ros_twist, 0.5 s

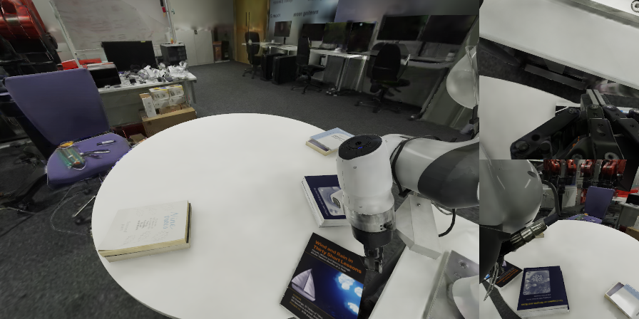R 193 77 58, -37 -12 -92, -31 95 1, 0. Camera 228 464 562, 63 -50 -60, -64 -77 -3

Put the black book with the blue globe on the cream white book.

twist: {linear: {x: 0.000, y: 0.000, z: 0.001}, angular: {x: 0.00, y: 0.00, z: 0.00}}
gripper: {position: 0.000}
